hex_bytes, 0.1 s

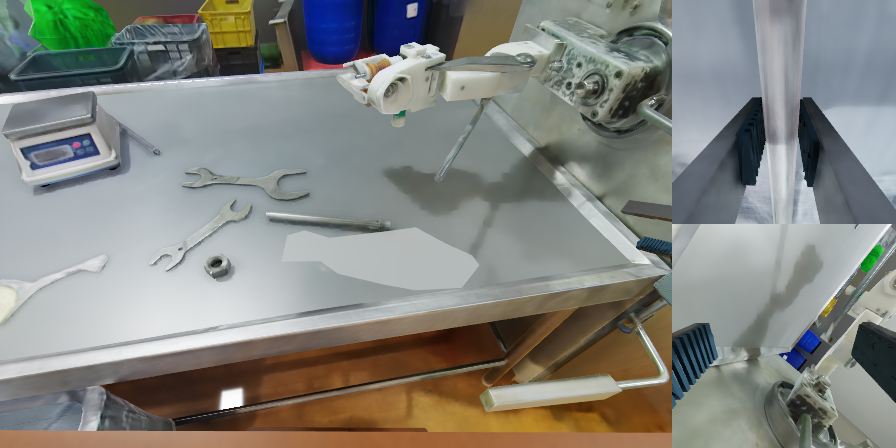R 504 389 356, -37 48 79, -65 -74 15, 88. L -631 894 6, 0 100 1, 19 1 -98, 19. Base. Camera 567, 0 73 69, 100 0 0

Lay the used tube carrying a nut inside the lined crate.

8008008008008008000007F87F07EF80B7F7800FFF800800804
